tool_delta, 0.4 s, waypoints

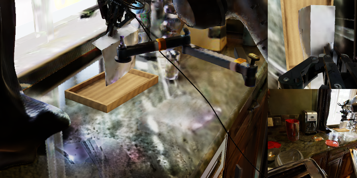R -68 411 1276, -22 96 16, -78 -27 56, 9. Camera 612, 0 43 90, 100 0 0

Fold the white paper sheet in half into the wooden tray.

R499537499492499502491
